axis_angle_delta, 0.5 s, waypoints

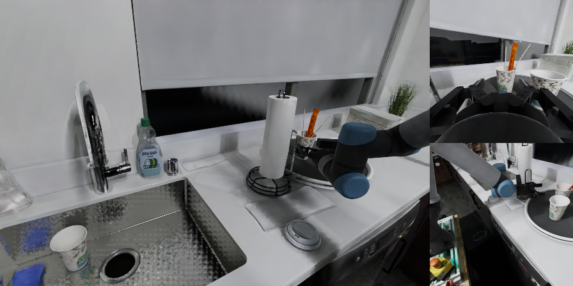R 674 -63 123, 90 -43 -7, -44 -90 -1, 85. Camera 141 580 459, 84 -36 -41, -38 -92 4

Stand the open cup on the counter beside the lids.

position: 2.8 -1.9 -4.2; rotation: -0.04 0.08 -1.00 8.3; gripper: 8.5
